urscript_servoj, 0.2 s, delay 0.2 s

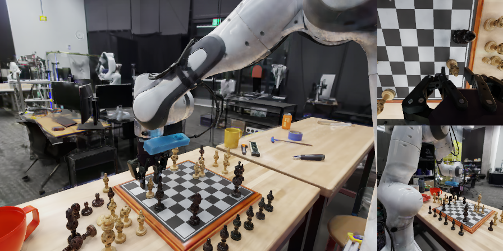R joints 6 14 10 -118 -2 133 17, 560 155 68, -2 0 -100, -1 100 0, 42. Camera 50 477 420, 70 -67 -25, -68 -73 4
servoj([0.0961, 0.2518, 0.1758, -2.0653, -0.0432, 2.3158, 0.2885])
rq_move(126)

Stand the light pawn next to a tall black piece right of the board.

servoj([0.0997, 0.2467, 0.1740, -2.0868, -0.0508, 2.3442, 0.3037])
rq_move(128)
